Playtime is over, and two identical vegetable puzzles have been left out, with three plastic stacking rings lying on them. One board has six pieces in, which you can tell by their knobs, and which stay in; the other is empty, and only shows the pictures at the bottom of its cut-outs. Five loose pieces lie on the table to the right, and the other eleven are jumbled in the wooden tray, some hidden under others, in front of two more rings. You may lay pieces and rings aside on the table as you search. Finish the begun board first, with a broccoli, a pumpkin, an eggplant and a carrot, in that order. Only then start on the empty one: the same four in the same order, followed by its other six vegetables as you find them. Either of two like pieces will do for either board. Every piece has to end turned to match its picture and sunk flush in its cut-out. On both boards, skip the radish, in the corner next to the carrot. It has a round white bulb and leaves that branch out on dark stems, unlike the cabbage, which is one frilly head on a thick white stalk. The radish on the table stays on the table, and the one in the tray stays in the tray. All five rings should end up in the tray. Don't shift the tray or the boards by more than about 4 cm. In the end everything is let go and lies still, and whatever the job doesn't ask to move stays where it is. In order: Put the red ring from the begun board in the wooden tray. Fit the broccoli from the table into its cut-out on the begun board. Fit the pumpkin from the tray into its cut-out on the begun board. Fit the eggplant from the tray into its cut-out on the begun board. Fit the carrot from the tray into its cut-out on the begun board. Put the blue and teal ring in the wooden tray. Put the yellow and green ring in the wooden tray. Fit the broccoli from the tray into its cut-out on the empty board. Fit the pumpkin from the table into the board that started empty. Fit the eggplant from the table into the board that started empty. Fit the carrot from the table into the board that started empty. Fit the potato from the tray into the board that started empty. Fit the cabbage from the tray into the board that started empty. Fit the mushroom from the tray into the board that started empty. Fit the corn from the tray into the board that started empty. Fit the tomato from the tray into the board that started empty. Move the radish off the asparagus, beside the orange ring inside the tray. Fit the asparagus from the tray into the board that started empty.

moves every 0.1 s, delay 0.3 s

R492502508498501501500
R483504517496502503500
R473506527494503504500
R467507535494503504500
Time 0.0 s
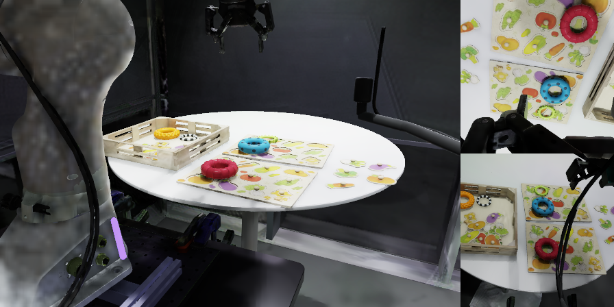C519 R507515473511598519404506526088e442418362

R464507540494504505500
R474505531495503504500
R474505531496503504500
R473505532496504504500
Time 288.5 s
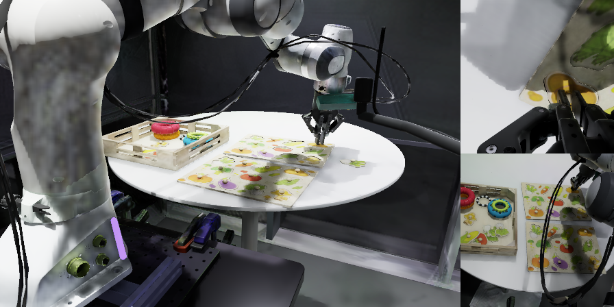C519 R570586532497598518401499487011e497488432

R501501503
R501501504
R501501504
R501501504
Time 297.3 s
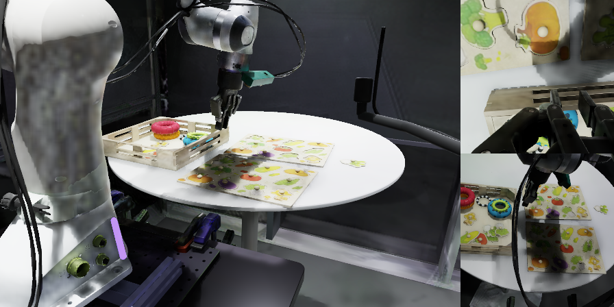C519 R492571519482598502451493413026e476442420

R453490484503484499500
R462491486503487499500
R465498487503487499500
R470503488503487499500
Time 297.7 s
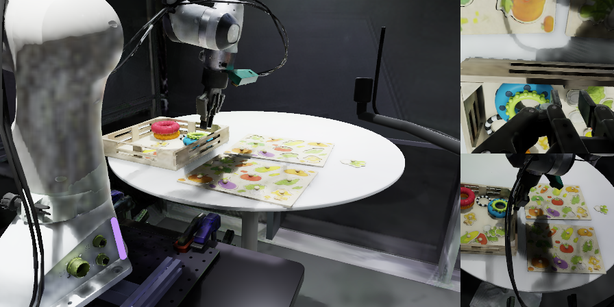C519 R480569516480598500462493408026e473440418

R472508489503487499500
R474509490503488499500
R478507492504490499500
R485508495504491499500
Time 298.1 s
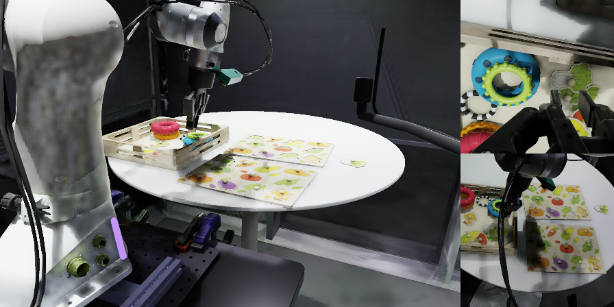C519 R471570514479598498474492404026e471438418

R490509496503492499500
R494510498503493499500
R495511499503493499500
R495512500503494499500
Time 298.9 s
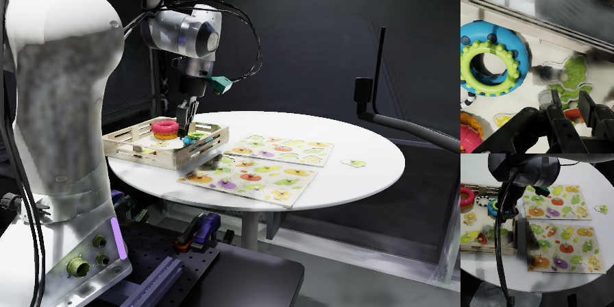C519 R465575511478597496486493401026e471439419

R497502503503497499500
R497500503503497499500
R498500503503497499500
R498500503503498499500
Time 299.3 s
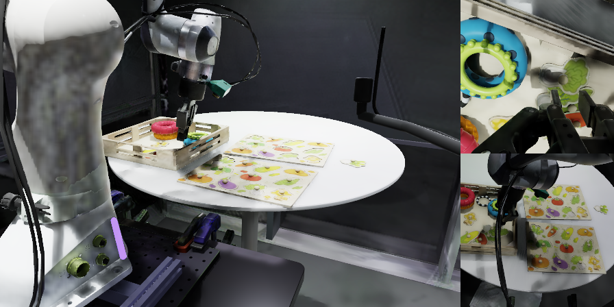C519 R465577511478597496488493401026e472440420

R497500502503498499500
R496501500
R497501498
R498500497
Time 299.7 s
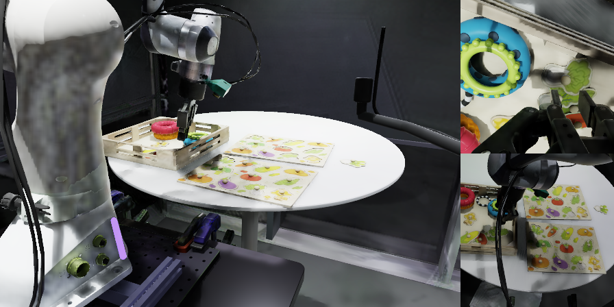C519 R465577512478598497489495401026e472440420

R500499497
R501499498
R502498498
R502498499
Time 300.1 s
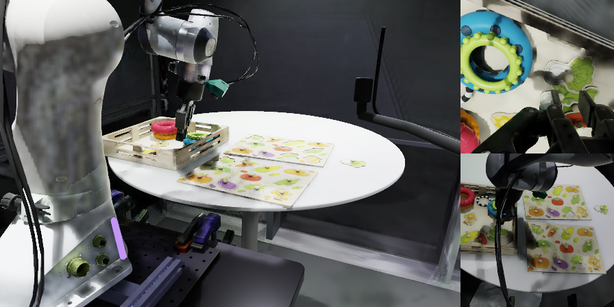C519 R464577512479598498491496401026e472440420

R501498499
R500498499
R500498499
R500498499
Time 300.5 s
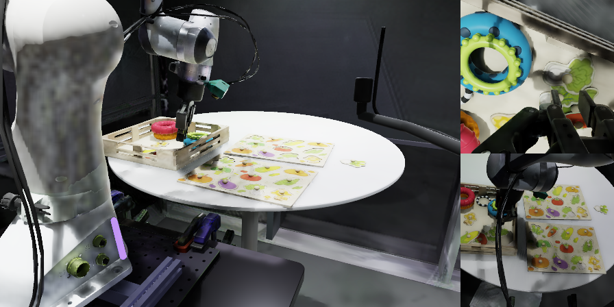C519 R464577512478598498490496401026e472440420

hold
hold
hold
hold
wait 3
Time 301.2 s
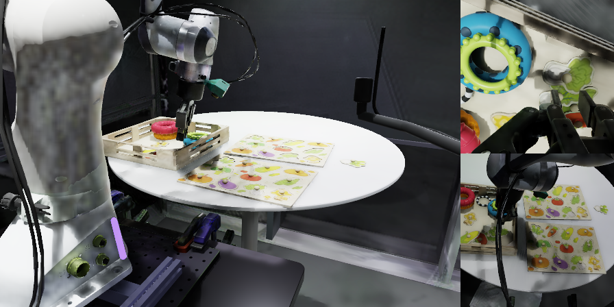C519 R464577512479598498491496401026e472440419

R501508499499500497500
R501514499500500495500
R502518499500500494500
R501517501500501495500
R500517502500501495500
R500516504500502495500
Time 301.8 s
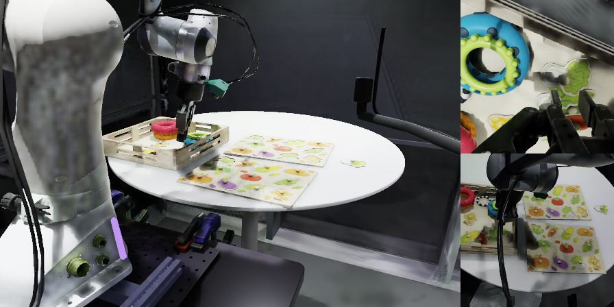C519 R465578511481598498492496400026e472440419

R501517505500502495500
R501518505500502495500
R501518505500502495500
R501518505500502495500
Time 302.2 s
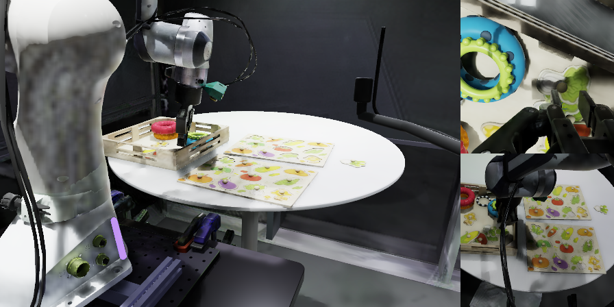C519 R465581510485599498493497400026e471440420

R500515505500502496500
R500512505500502498500
R500510505
R501509505
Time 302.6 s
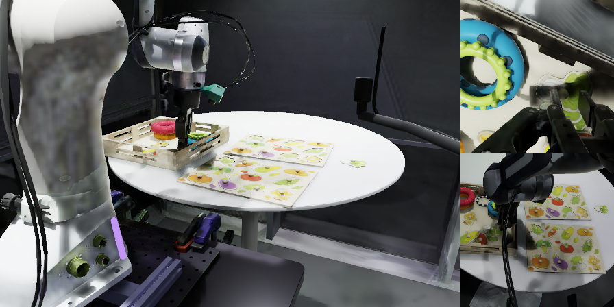C519 R465583509489599498494497400026e469441422

R501508506
R500508506
R499508505
R499506505
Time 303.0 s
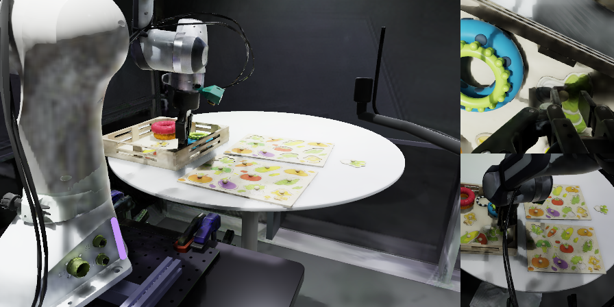C519 R465584509490599498494497400026e469441423

R500503505
R501500505
R502499504
R501499501
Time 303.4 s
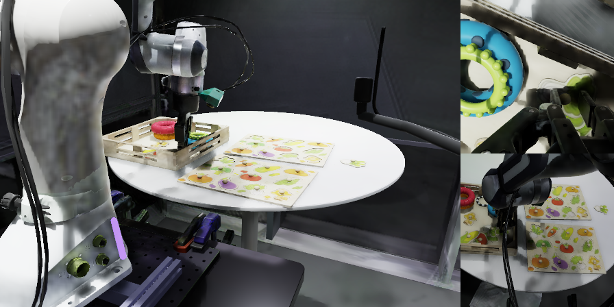C519 R465586510490600498492497400026e469442424

R501499499
R500499498
R500499498
R500499498
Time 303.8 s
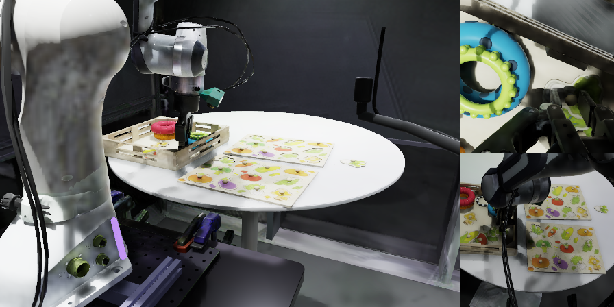C519 R465586511490600499492498400026e469443424

R500499498
R500499498
R500499498
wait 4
R500499500500500500474
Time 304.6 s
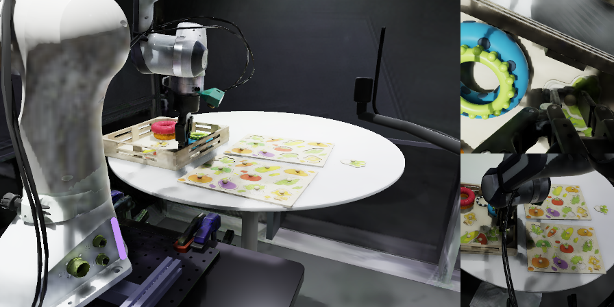C519 R465587511490600498492497400026e469443424

R500499500500500500474
R500499500500500500478
R500499500500500500487
R500499499500500500488
R499499499500500500488
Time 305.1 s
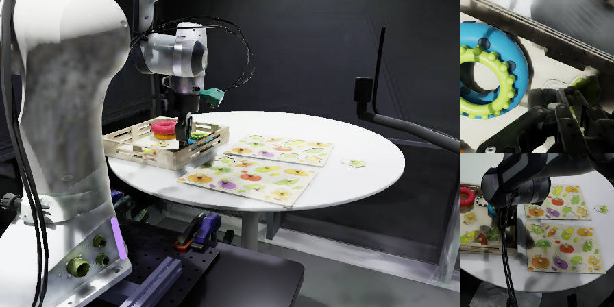C519 R465586511490600498492497400013e469443424

R499499499
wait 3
R500499499
R500500499
R499499499
R499500499
R499488499
R499477499
R500469499499508499490
R500464499499517499490
R500464498499524500490
R498466497499528500490
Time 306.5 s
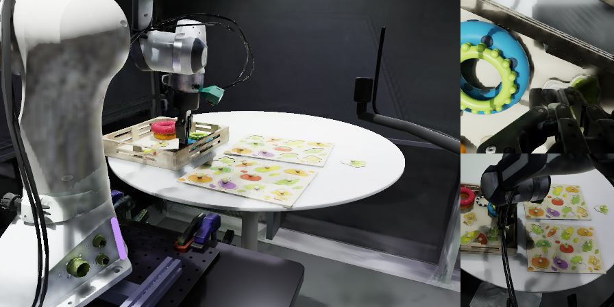C519 R465584511491600498492497400012e468441423

R502470495498529501490
R506474494498530500490
R515483493498530500490
R522491493499530500490
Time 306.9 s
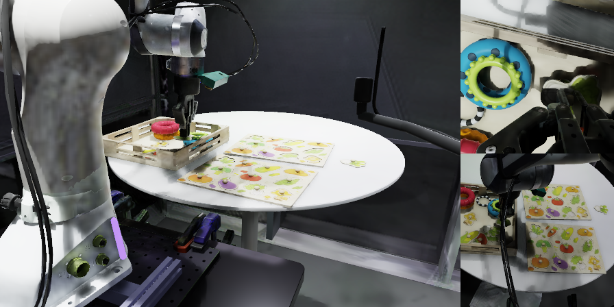C519 R467573512493600498471496404012e465436419

R526499493499530500490
R527505494499530500490
R526507495499530501490
R525508497499530501490
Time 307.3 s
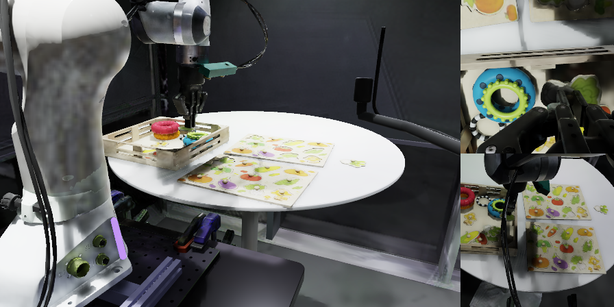C519 R472567511494600498445495416012e463433415

R525508499500530501490
R526509501500530500490
R526510503500530500490
R527510505500530500490
